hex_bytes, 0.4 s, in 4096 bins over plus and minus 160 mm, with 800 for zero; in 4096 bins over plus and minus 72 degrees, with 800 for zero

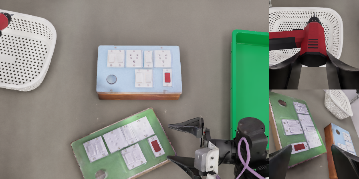R 110 832 210, -99 13 10, 1 -56 83, 80. L -344 704 457, 11 65 75, 99 2 -17, 44. Camera 962, 2 92 39, 100 -2 0

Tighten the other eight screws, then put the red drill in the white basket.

8008017FC8008008001437687808CB7EF7D37EFFFF
